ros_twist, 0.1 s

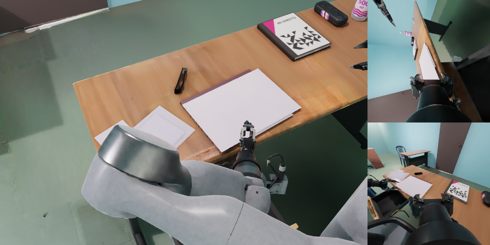R 303 -456 195, 76 29 -58, 37 -93 3, 88. L 400 -117 41, 55 -72 -43, -27 33 -90, 87. Camera 104 418 846, 44 -43 -79, -69 -72 0

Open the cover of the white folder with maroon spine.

right_twist: {linear: {x: 0.000, y: 0.000, z: 0.000}, angular: {x: 0.00, y: 0.00, z: 0.00}}
right_gripper: {position: 0.088}
left_twist: {linear: {x: -0.005, y: -0.001, z: -0.007}, angular: {x: 0.00, y: 0.00, z: 0.00}}
left_gripper: {position: 0.088}
